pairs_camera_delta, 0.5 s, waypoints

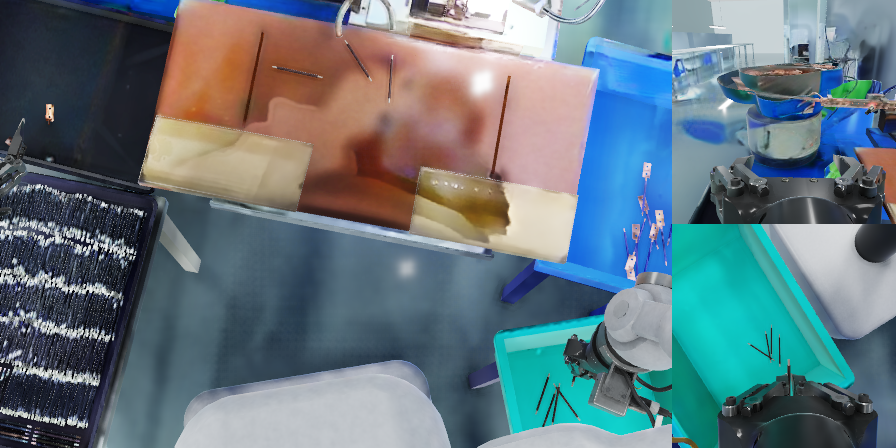R 353 219 1227, -2 34 94, -93 -36 11, 3. L -439 -131 1050, 11 -86 50, 99 11 -2, 88. Camera 1136, 0 -25 -97

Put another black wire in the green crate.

R: position x=+15 y=+39 z=+52 rotation rx=-2.0 ry=-1.1 rz=-0.8 grip=-3
